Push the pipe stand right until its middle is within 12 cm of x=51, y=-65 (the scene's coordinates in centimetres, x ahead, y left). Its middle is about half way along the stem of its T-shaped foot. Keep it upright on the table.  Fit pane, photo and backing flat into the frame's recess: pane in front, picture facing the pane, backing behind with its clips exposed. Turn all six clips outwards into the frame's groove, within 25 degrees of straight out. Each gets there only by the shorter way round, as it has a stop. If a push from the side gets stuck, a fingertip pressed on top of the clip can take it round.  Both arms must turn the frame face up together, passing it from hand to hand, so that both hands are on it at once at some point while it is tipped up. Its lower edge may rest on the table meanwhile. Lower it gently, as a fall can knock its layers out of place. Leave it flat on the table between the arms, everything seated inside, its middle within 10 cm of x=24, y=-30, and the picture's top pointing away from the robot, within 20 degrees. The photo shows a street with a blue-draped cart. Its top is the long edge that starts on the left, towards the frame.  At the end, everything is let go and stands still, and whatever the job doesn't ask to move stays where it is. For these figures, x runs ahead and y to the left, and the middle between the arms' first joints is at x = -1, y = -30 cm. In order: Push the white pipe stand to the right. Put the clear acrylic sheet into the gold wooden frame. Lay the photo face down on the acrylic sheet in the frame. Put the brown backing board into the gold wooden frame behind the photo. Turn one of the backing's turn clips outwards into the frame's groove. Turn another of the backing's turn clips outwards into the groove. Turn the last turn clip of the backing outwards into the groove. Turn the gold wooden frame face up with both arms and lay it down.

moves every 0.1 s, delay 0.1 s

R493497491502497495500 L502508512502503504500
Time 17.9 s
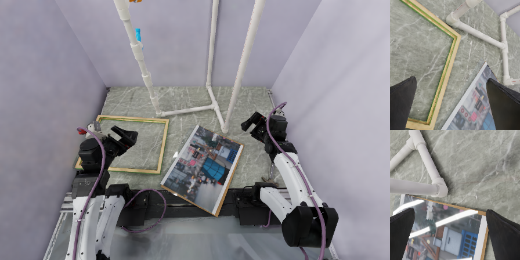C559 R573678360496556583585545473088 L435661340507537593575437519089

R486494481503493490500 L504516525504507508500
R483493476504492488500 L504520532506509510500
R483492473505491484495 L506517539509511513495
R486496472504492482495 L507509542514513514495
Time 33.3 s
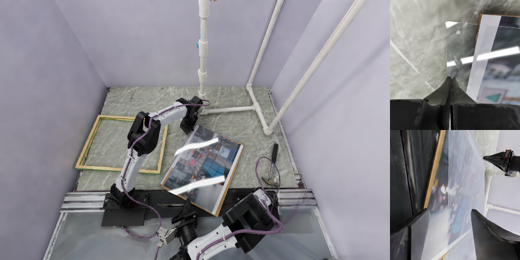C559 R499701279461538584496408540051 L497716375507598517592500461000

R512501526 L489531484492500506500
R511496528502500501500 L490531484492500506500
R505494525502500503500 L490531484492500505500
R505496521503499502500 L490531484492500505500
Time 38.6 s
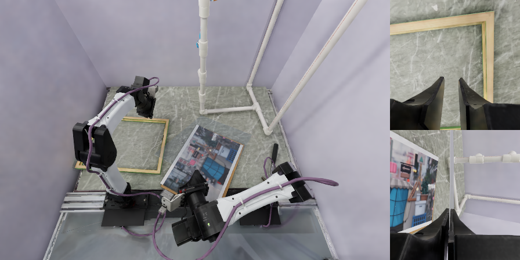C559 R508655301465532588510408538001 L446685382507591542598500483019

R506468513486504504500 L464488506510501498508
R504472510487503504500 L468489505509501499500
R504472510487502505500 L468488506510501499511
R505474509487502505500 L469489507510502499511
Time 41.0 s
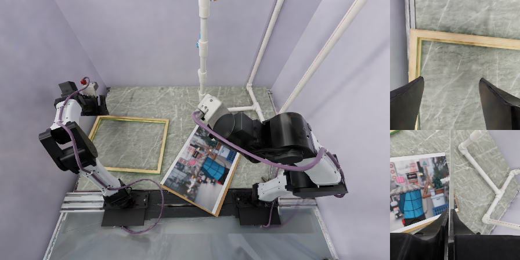C559 R527614322465556575561453563001 L381684388501578563600496504070

R480499498494496506500 L489490513508503502500
R479499499494496506500 L490490513508503502500
R480498499494496507500 L490490512507503502500
R480497499494496507500 L489491512507503502500
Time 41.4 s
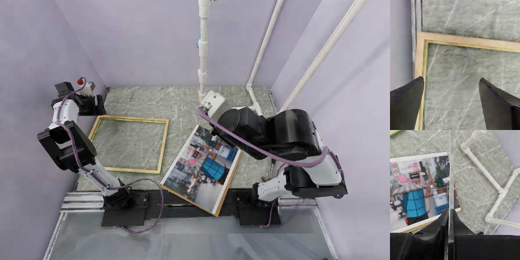C559 R528613323464557574563456564001 L378684389500577564600496504070

R480498498495496507500 L491491511507503502500
R479497497496496506500 L495491510506503502500
R478499497496496505500 L498491510506504502500
R478498497497496505500 L499491511506504502500
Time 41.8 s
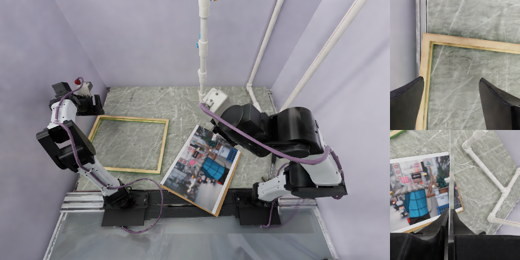C559 R528613323464558573564458565001 L375684389500576565600496505070

R478499498497496505500 L499491510506504502500
R478500498497496505500 L499491510506504502500
R479499498497496505500 L499492509505503502500
R483498499498497505500 L499493507504502502500
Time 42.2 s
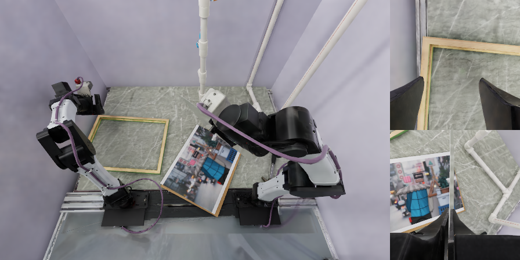C559 R527614322463559572563459566001 L375683390501575566600496503070

R489496499499498505500 L499496504
R496496500500499504500 L500498501
R500497501
R502498501
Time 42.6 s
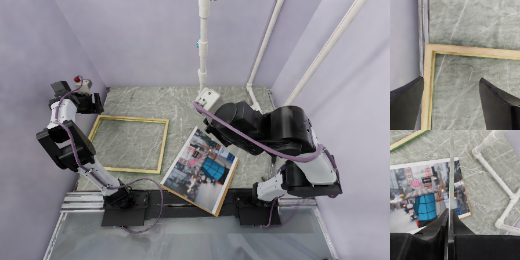C559 R522613322459559569563463569001 L375682392501572569600498501070

R504499501 L501501498
R504500500
R504500500 L501501498
R503501500
